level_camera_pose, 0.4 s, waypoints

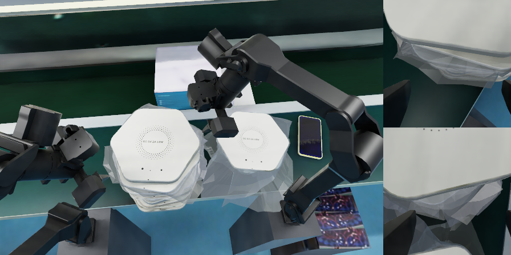R 26 551 350, -43 90 -7, -25 -4 97, 68. L -228 552 216, 36 87 33, 62 4 -79, 69. Camera 764, 0 86 50, 100 0 0
R507638337457590493475496597068 L443638304536587533562504421069

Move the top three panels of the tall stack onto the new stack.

R506643338462592489467497594068 L443643304534590526557503418068
